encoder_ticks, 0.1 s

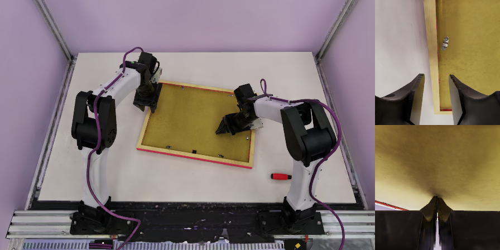R joints 19 113 66 -30 -18 93, 340 -96 24, 11 36 -93, -93 -28 -22, 0. L joints -17 124 99 -50 -2 -4, 427 182 61, 25 -5 -97, -21 -98 -1, 37. Camera -178 16 968, 50 1 -86, 0 -100 -1
2265,3330,2802,1712,1847,3104,0,1854,3458,3177,1477,2029,2004,37

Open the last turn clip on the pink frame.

2266,3347,2789,1688,1892,3097,0,1803,3480,3250,1492,2022,2163,38
